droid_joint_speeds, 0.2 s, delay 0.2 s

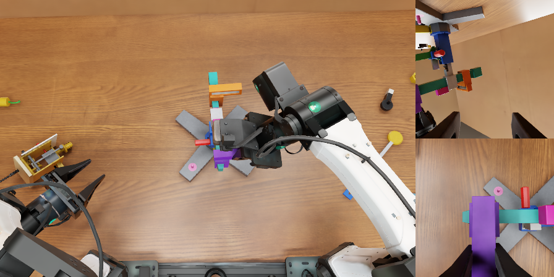R joints 28 87 82 -72 -27 -59, 236 -32 223, -3 50 -87, 100 4 -1, 17. L joints 55 81 38 -71 73 -55, 217 278 168, 70 -66 -27, 71 69 17, 43. Camera 21 36 913, 34 -1 -94, -2 -100 0

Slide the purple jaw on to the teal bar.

[-0.01, 0.00, 0.00, 0.03, 0.00, 0.00, 1.00, -0.02, -0.05, 0.13, -0.09, -0.19, 0.09, 0.56]
